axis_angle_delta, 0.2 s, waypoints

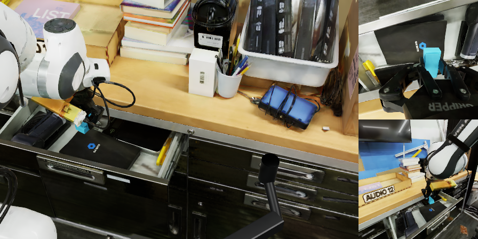R 471 70 324, 11 4 -99, 23 97 6, 32. Camera -283 -451 1204, 67 22 -70, 31 -95 0

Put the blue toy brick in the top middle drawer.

position: -0.5 -1.4 -5.5; rotation: 0.06 -0.44 0.89 1.0; gripper: 0.0
